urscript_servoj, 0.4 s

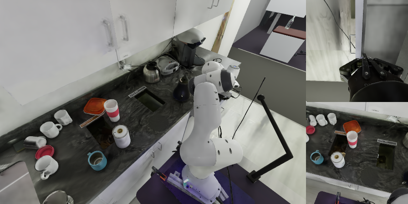R joints -42 56 -39 -87 39 129 -5, 200 -672 -56, -4 -1 -100, 100 1 -4, 0. Camera -20 357 862, 49 -47 -73, -69 -72 0
servoj([-0.7322, 0.9753, -0.6840, -1.5097, 0.6805, 2.2437, -0.0953])
rq_move(254)

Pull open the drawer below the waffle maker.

servoj([-0.6147, 1.1328, -0.8832, -1.5165, 0.3941, 2.1917, 0.0829])
rq_move(253)
